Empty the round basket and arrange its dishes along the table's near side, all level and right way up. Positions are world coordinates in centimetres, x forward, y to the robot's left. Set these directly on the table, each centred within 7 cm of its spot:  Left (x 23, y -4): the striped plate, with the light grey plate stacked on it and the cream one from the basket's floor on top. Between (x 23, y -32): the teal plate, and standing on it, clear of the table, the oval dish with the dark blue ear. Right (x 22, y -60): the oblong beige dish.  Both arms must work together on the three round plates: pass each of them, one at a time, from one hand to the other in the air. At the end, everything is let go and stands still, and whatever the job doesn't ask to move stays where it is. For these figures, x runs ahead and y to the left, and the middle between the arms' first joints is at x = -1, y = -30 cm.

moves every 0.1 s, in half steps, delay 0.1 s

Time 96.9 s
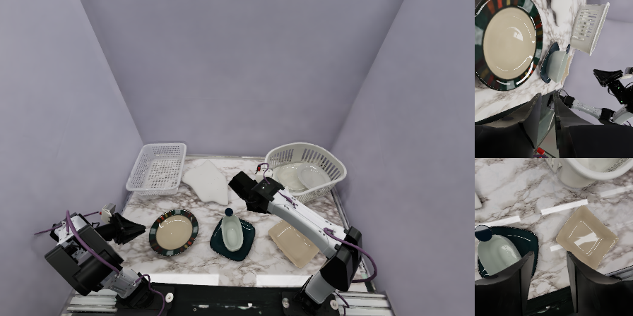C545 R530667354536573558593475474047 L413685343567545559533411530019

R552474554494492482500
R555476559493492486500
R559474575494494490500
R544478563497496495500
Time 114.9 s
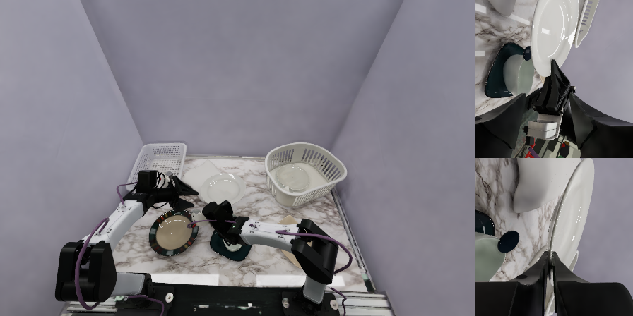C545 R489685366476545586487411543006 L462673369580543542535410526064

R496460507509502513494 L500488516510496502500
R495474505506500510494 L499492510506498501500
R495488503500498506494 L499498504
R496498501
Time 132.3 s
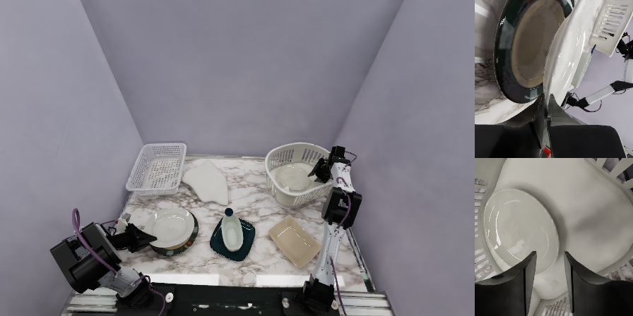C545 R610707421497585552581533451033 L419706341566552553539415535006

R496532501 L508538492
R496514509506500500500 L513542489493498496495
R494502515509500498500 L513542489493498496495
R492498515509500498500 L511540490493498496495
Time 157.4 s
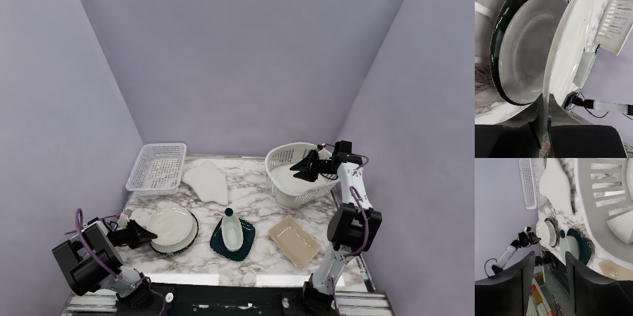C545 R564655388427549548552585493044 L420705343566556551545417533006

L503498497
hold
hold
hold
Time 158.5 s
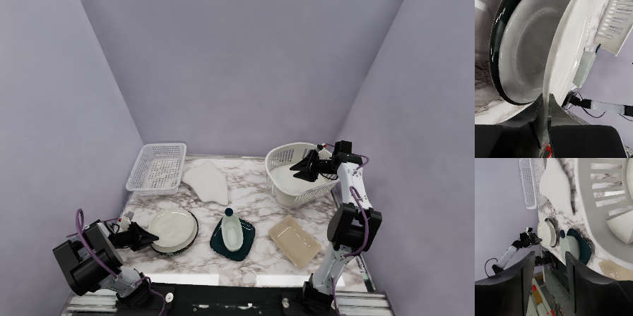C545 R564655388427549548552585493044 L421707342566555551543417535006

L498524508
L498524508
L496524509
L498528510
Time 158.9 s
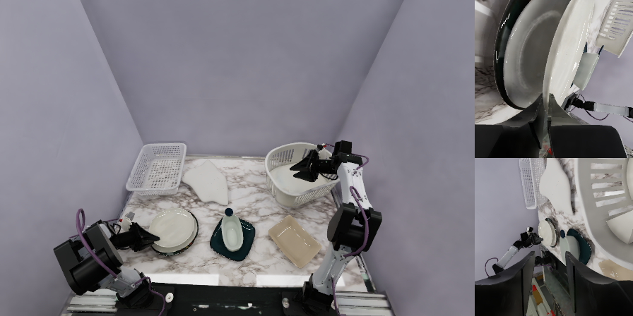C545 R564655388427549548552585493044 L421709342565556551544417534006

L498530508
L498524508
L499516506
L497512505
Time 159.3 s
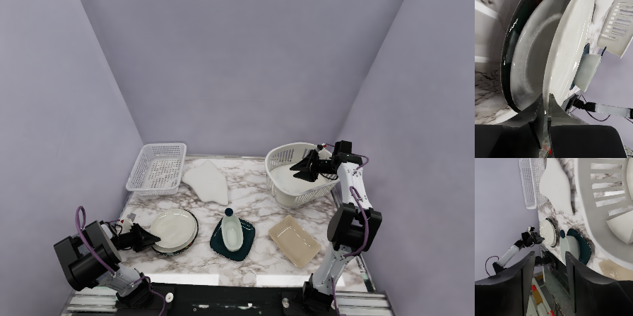C545 R564655388427549548552585493044 L421712342565556551543417535006

L499510506
L499510504
L499510504
L500508502
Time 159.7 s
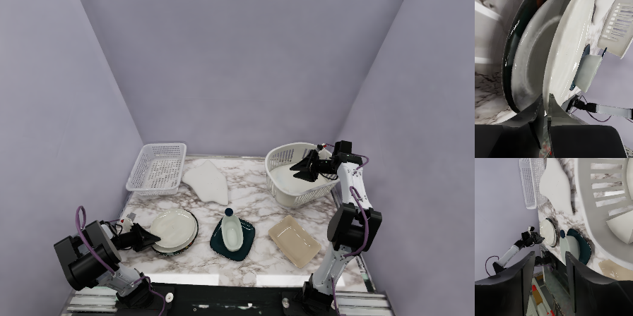C545 R564655388427549548552585493044 L421712343565556552544417534006

L500506502
L498506500
L498506500
L498506500
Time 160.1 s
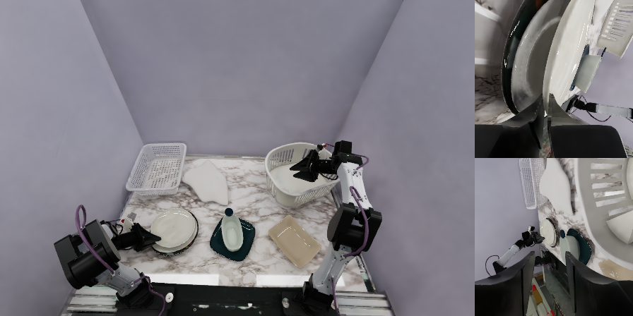C545 R564655388427549548552585493044 L421712343566555552543416533006

L496504499
L496504499
L497504497
L497504497
L499504498
L499504498
L499504498
L498504500491498510525
L498504500485500517525
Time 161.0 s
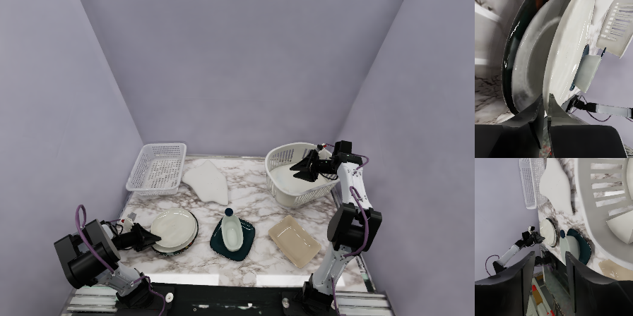C545 R564655388427549548552585493044 L421713343566554552543416533007

L498504500479500526522
L494504499477498533500
L489502501477496535500
L485504502474496537500
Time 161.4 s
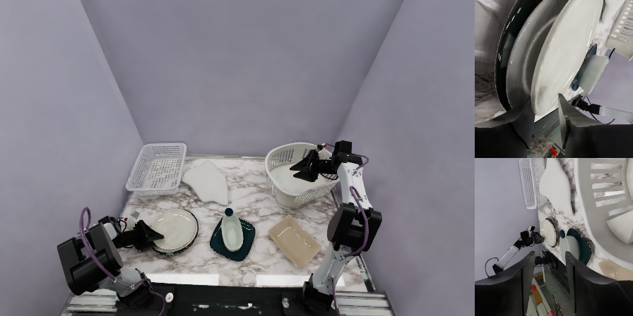C545 R564655388427549548552585493044 L423713343562563546550423539031

L483504502472494538500
L480502505471494540500
L478500505474494539500
L476498506478494538500
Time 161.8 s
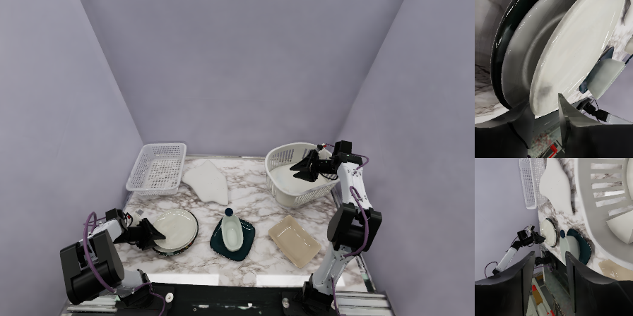C545 R564655388427549548552585493044 L424715342554576536560436547031

L467494502484492531500
L462490496492492525500
L456486493498494518500
L453486488500494516500
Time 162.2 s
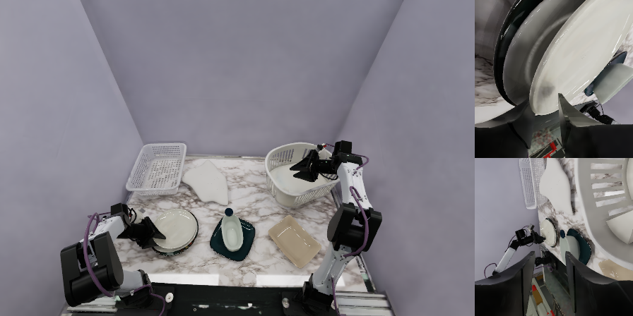C545 R564655388427549548552585493044 L423715342547583530565445553031

L451474483500498515500
L450464479502502515500
L453442484510504509500
L460426488514504501500
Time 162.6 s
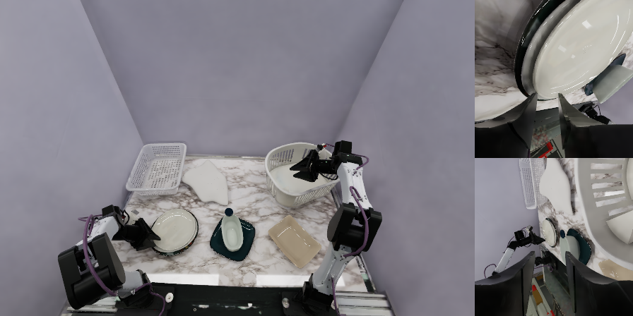C545 R564655388427549548552585493044 L418712340545584531563446556031

L480426499522504487500
L498428510527506476500
L510432519533506467500
L512432526536506464500
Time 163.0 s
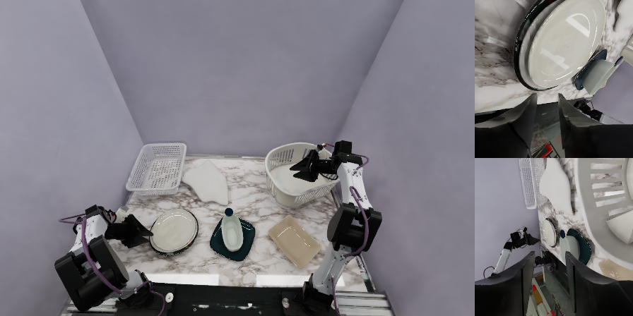C545 R564655388427549548552585493044 L415702341550577540558436551031

L511432530536504462500
L511432532539504460500
L507438529536504466500
L506446524532502471500
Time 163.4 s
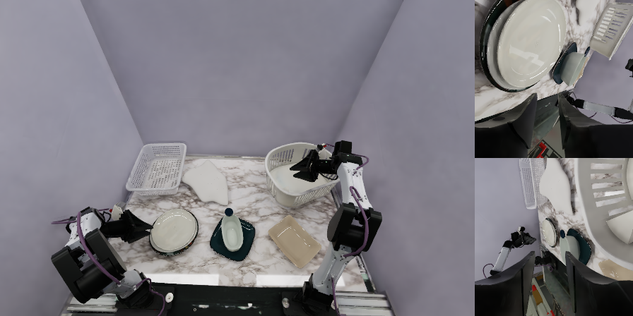C545 R564655388427549548552585493044 L417692345564558550543419540031

L502460515525502484500
L500472508516500494500
L495484503510500501500
L491490502507500504500
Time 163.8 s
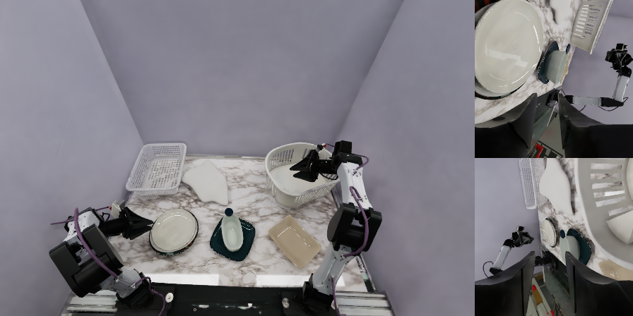C545 R564655388427549548552585493044 L418687348570545555533411531031

L492492500505500503500
L492494500505500505500
L494496500
L496498499
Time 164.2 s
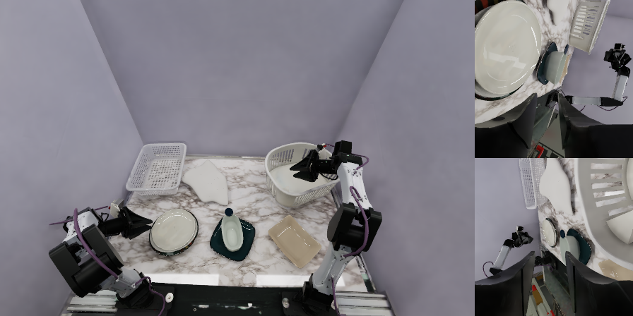C545 R564655388427549548552585493044 L418686348570544556533410530031

hold
hold
hold
hold
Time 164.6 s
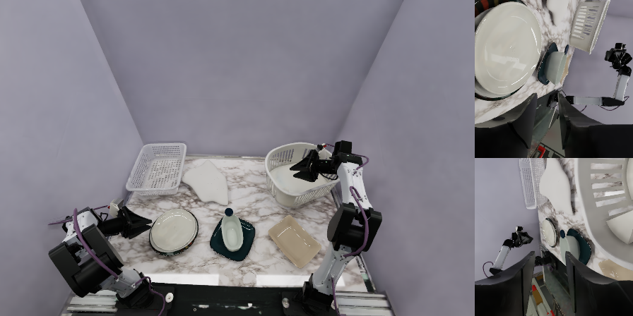C545 R564655388427549548552585493044 L417686348570544556534410529031

hold
hold
hold
hold
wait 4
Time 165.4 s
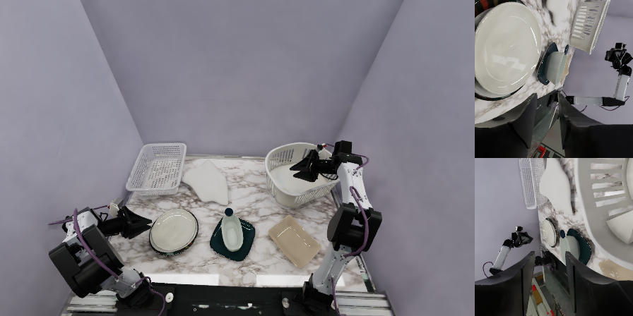C545 R564655388427549548552585493044 L418685348570544556534410528031

hold
hold
hold
hold
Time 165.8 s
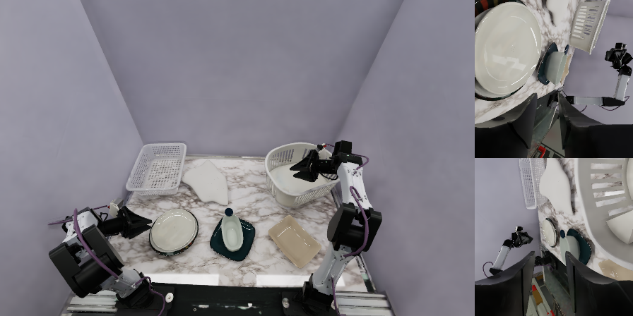C545 R564655388427549548552585493044 L418685348570544556534410528031

done
